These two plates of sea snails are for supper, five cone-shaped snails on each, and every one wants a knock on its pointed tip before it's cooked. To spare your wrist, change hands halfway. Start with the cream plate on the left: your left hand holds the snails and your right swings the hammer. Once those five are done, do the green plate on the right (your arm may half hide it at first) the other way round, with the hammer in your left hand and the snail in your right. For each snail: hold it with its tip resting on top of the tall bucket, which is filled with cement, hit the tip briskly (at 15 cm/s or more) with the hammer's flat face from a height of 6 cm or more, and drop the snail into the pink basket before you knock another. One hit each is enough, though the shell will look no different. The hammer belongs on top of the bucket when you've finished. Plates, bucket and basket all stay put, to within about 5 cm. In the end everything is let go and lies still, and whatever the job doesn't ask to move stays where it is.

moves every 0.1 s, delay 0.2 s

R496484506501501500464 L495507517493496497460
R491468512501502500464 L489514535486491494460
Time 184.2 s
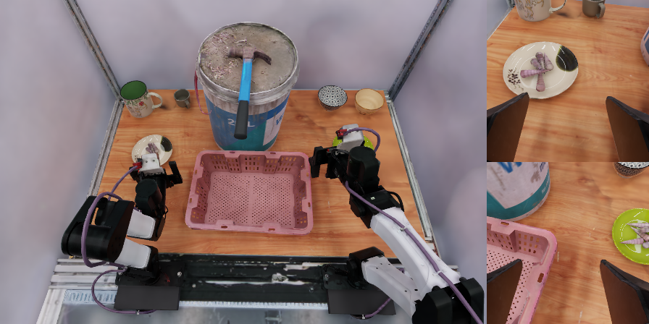C559 R556692370478536591597506522089 L426716380487512598599498513088

R483441521502504500473 L476515556475482489469
R478416527505506500500 L463514568467474484500
R475407525506509500500 L460514550466473485500
R477410521504511500500 L463520525465475486500
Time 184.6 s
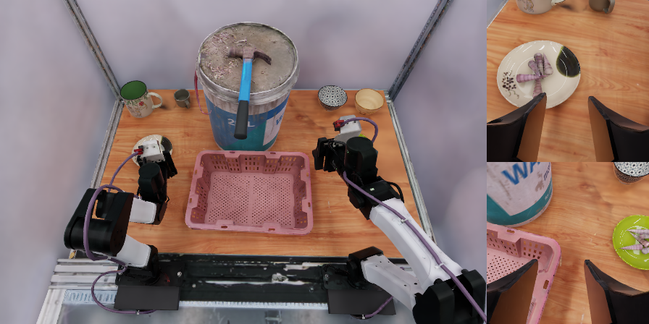C559 R551680375477535591597505522053 L423716395478526594597494524047

R478417513502513500500 L477530496471483491500
R479420509501514500500 L486527486479489494500
R478422503502515500500 L492517487488494497500
R476423499503515501500 L494506494495496499500
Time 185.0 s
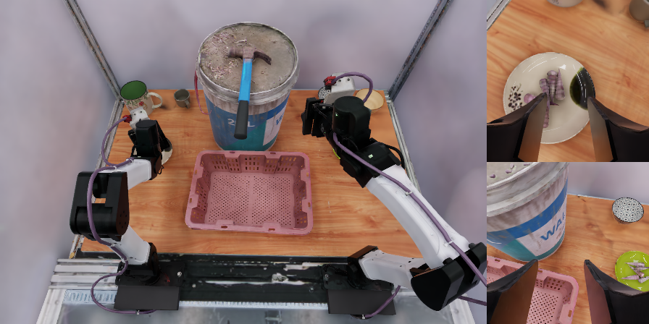C559 R540650382482528594598506517053 L415720402467551579590493543047

R468436501503516501500 L494498501499496500500
R461449505503516501500 L495495504501497500500
R455480514502516501500 L495494505501497500500
R453504522501514500500 L496493505
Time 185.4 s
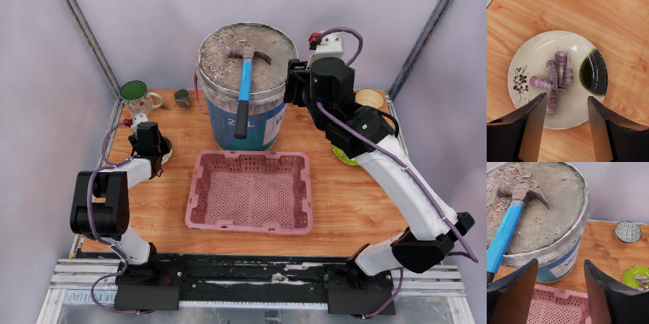C559 R525624384488520597599509510053 L414723400466557575589495545047

R455524526501513499500 L497494504
R455526528502511501500 L499497502
R462518522505509504500
R468507517507508506500
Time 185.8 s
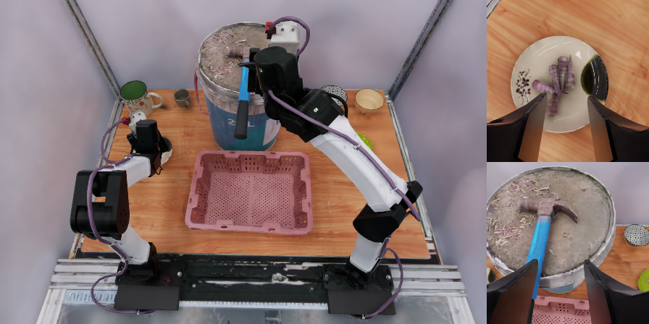C559 R507632392497522597600504502053 L413721401464556575588494546047

R483494508507506507500
R494485503507505507500
R500482500506504507500
R502481499505504506500
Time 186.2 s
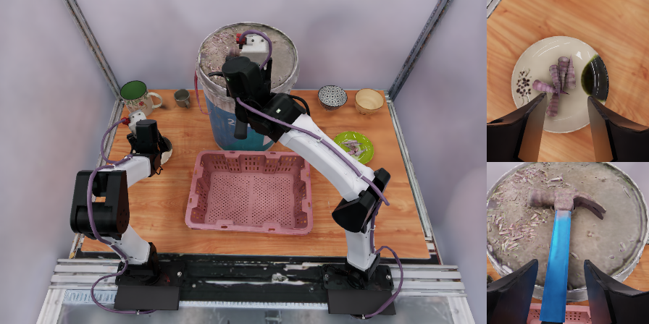C559 R499638397500521598600505499053 L413721401464556575588494547047

R502484498504503505500
R502485498504503505500
R501491498502503503500
R500496498
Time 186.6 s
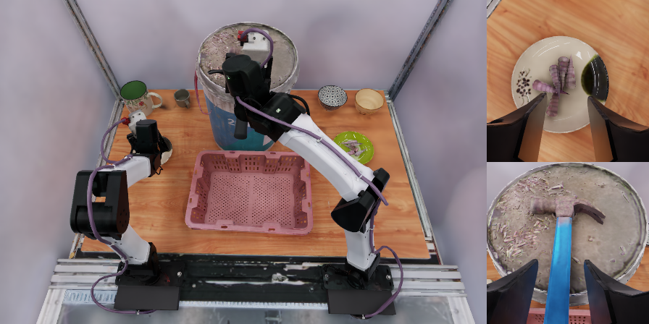C559 R499635397501517598600509497053 L413721401464556575588494547047

R500497499
R500503500
R500506501
R499506501
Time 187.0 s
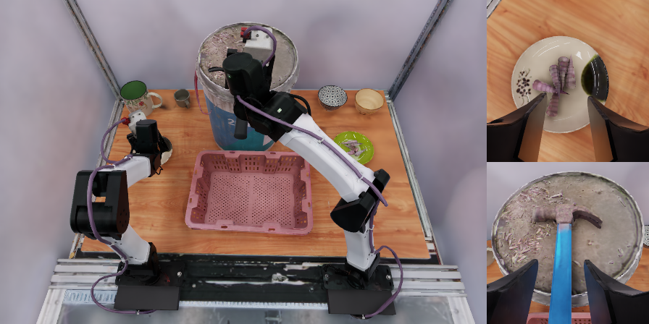C559 R500632396503515599599512495053 L413721401464556575588494547047

R499505500
R500504500
hold
hold
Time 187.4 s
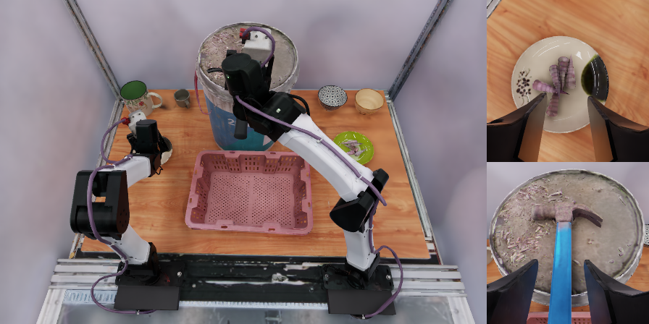C559 R499634397503517599599510495053 L413721401464556575588494547047

hold
hold
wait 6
R498506509500500499500 L500505510499500500477
R496513517499502499500 L499511519498500500477
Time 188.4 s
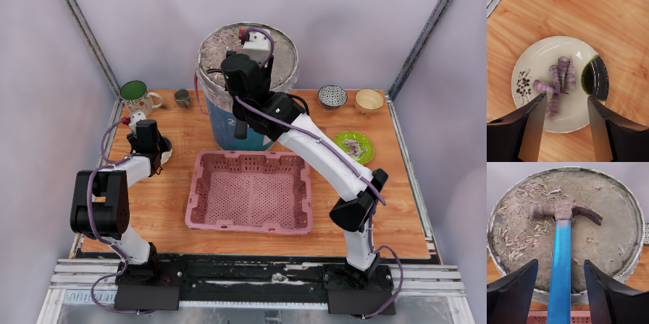C559 R499634397503517599599510495053 L413721401464556575588494547047

R496518519498502497500 L499521526496500500483
R495523519497502497500 L499528527495500500500
R498526514496502495500 L498527518495500500500
R501523509497501495500 L498524510495500500500
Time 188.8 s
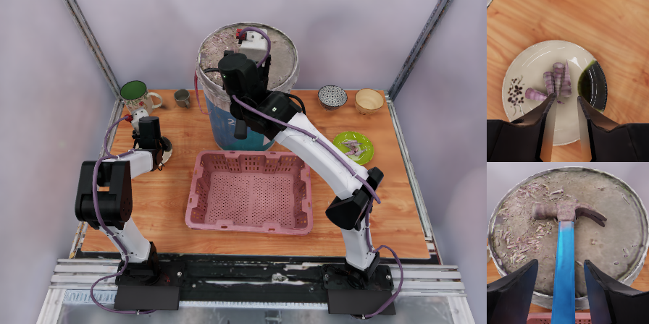C559 R497637400504518598599508494053 L413727407464559572588496547024

R502522505496501495500 L499519504496500500500
R502525505496501494500 L499515503497500500500
R503516504497501496500 L500514503497501500500
R503513504498501497500 L500513502497501500500
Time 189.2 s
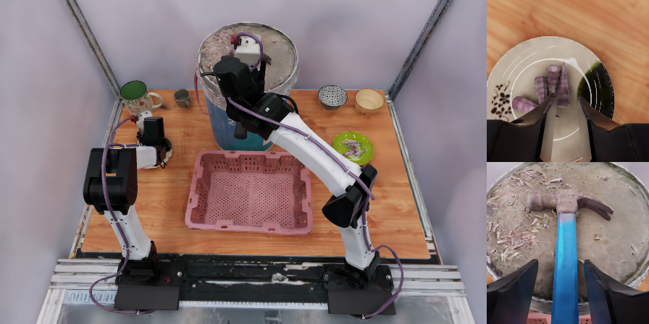C559 R497642401505521598600505494053 L413735409464563568588499547024

R504508503 L500510501
R504508504 L500506500
R504507503 L500504499
R504506503 L500504499
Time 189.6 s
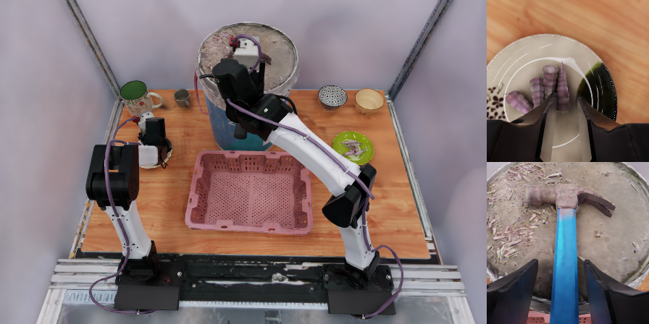C559 R497644401506522597600503494053 L413737410464564568588500547024

R504504503 L500504499
R503500502 L500504499
R503500501 L500504498
R503501500 L500504498
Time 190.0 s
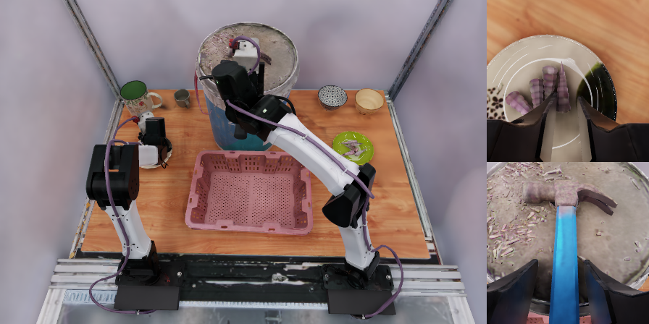C559 R497645402506522597600503493053 L413737410464564568588500547024

L500504498
L500504498
L500503497
L500504497
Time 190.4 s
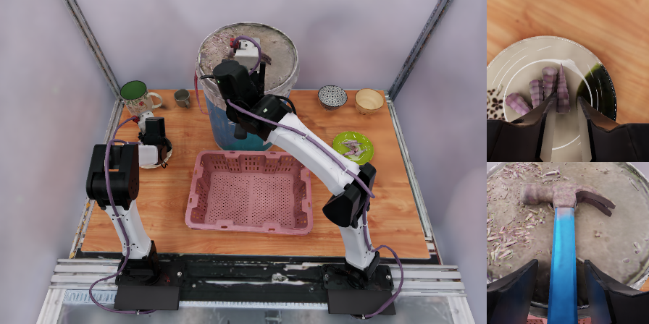C559 R497645402506522597600503493053 L413737410464564568588500547024

L500503497
L500503497
L500503497
R501500499499500499460 L500502497499499500476
R501500499499500499460 L500501497499499500476
R501500499499500499460 L500501497499500500485
R500500500499499499477 L500501497499500500487
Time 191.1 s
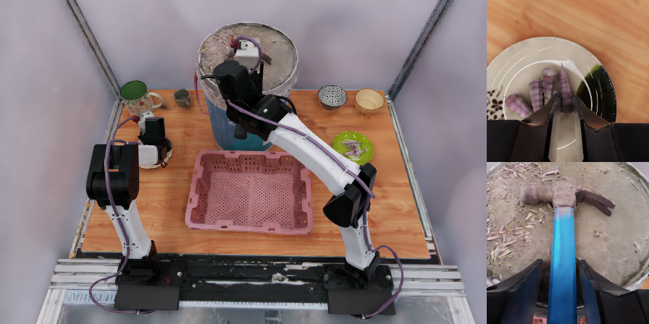C559 R498645402507522597600503492025 L413737410464564568589500546014

R500500500500499499477 L500501497499500500487
R500500499500499499477 L501501497499500500487
L501501497
L501501497
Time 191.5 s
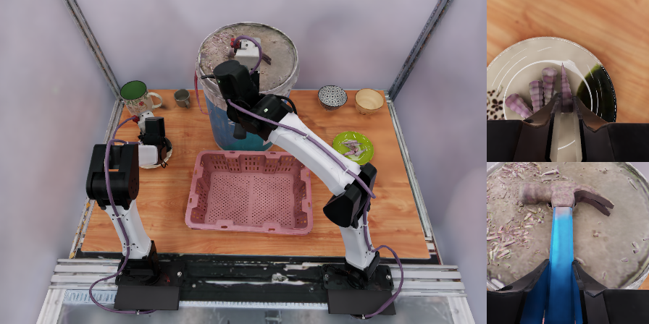C559 R498645402507522597600503493025 L413737410464564568589500546014

L500501497
L500501497
L500501497
L500501497
L500501497
L500501497
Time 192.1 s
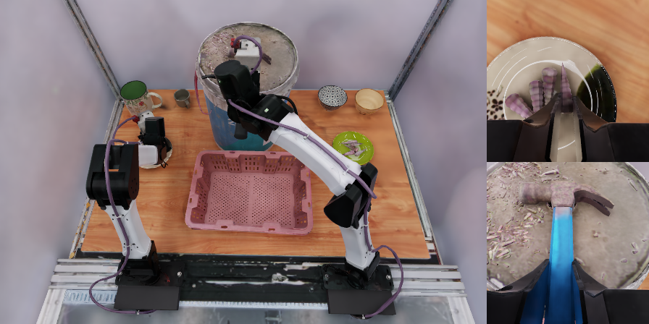C559 R498645402506522597600502493025 L413737410464564568589500546014

L500501497
L500501497
L501501497
R499484501503501504490 L501494497501500500490
R499468501506501508490 L500487497503500500490
R500448500510501513490 L500474498506500500490
R499429501515501520490 L500462501509500500490
R503422505518495515490 L507437516510510505490
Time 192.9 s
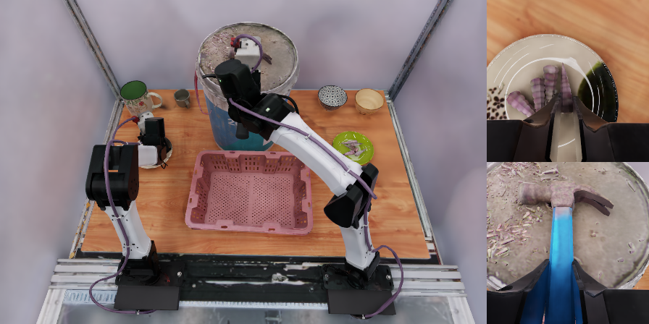C559 R499643401506523597600500494025 L413737408464565567589501546014

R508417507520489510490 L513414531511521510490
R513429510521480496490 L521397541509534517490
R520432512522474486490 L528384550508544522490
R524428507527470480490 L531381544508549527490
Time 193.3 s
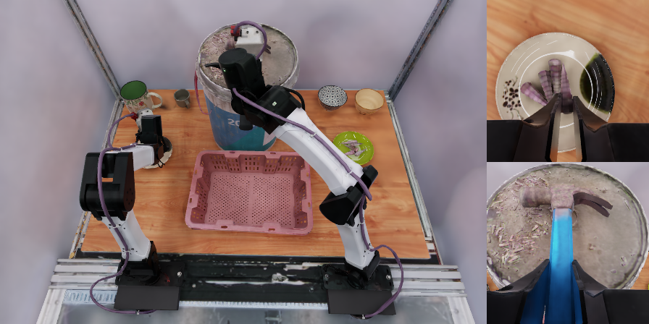C559 R499637402497521598600495504025 L414725409470564571594506535014

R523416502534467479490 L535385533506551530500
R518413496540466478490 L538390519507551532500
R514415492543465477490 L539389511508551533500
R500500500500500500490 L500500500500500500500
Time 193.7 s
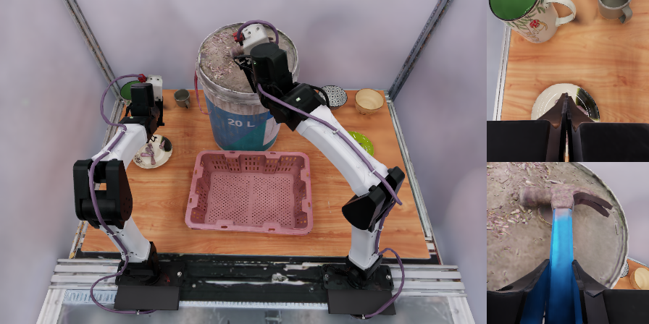C559 R509638405475523594587462533025 L421695420489557581596528493000

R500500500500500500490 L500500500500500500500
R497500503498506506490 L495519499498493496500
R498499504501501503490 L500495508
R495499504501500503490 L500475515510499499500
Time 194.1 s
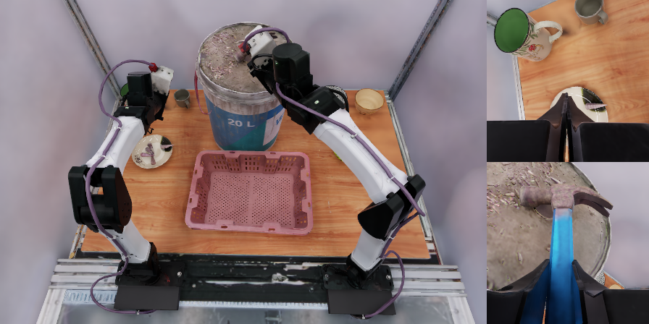C559 R512637403469523592579452538025 L424695417497564577592533477000

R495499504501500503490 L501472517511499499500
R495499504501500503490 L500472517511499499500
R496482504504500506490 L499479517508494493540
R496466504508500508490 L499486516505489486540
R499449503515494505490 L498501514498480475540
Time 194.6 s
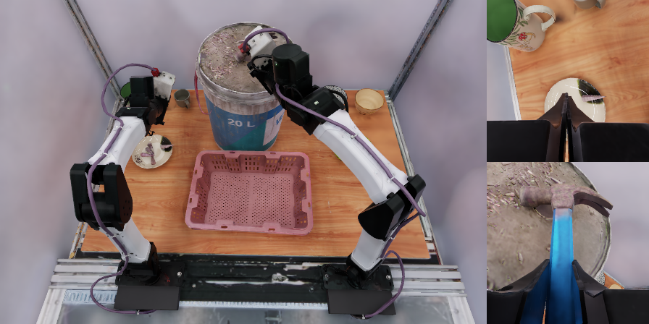C559 R512637403469523592579452538025 L424695417497563577592533477006

R501433501523488502490 L496520508490474467509
R505432497533479492490 L497532502484469461505
R508431491541472484490 L500535497482466458500
R509431480549469479490 L503530495482463458500
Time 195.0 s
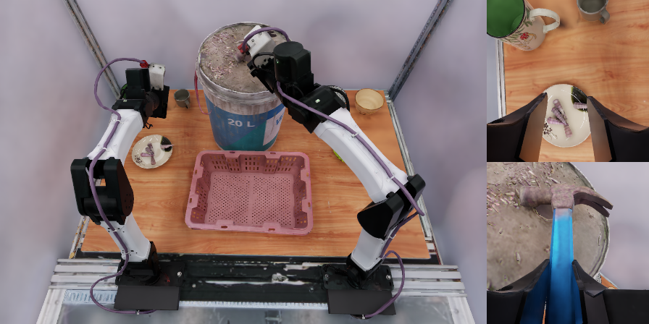C559 R513636404464523590572446542025 L422696421495568574599511497046

R508430472555467475490 L505526495482461458500
R504432465559468476490 L505523495482459460500
R501434460561469477490 L504523494481458461500
R498436461556474483490 L503522493479456463500
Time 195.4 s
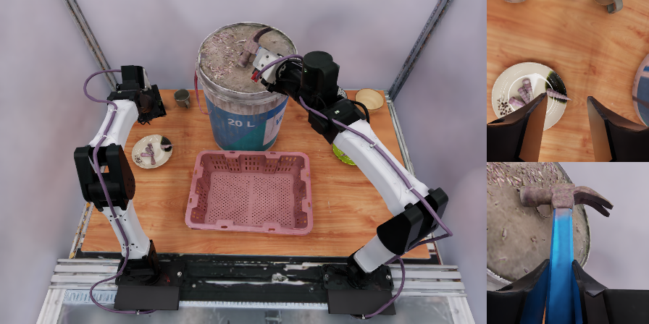C559 R519636401443511581541419541025 L421705420498581559592478533046

R496437462550478488490 L502520493479455464500
R494437470540484495490 L501519494478453466500
R495438476532489501490 L500518493478453468500
R496438481526493505490 L499517493478454471500
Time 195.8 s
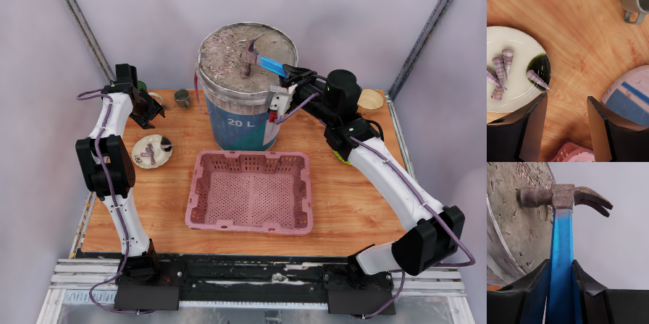C559 R520636394427503568516403521025 L420712418504590544561463571046

R499439483523495508490 L499516493478455473500
R501439484522496509490 L500513493481462478500
R502439485521497509490 L501510494484469482500
R502440485521497509490 L503506494488480488500
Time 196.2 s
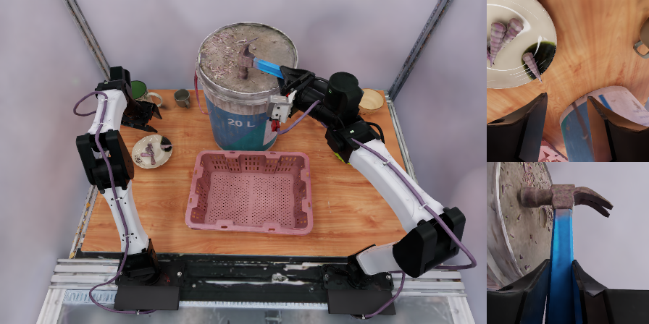C559 R519635393424502565512402517025 L418717417510595529518470594046

R504441488520499509490 L504502496492488492500
R505445491518500509490 L503501498496493495500
R504454494516501508490 L503501498497496496500
R503463498513501507490 L503502498497497497500
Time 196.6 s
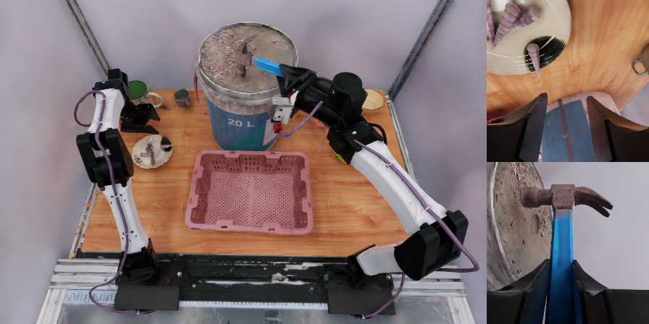C559 R518630390422496562514402511025 L418717417513596523501476597046

R503473499509501505490 L502502498498498497500
R503482501506501504490 L502502498498498498500
R502490501504501502490 L501502499
R501498502 L500502499
